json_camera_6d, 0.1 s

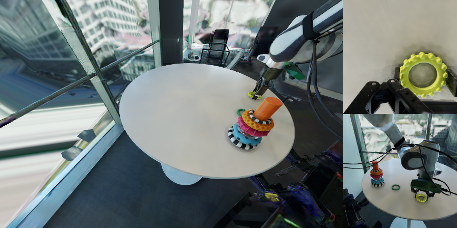R 487 -111 626, -1 69 72, -49 62 -61, 66. Camera 378, 1 -69 -72
{"arm": {"position": [0.487, -0.111, 0.626], "rotation": [0.872, 0.359, -0.332, -0.489, 0.624, -0.609], "gripper": 0.066}}

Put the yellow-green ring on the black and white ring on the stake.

{"arm": {"position": [0.480, -0.133, 0.585], "rotation": [0.872, 0.359, -0.333, -0.489, 0.624, -0.609], "gripper": 0.026}}
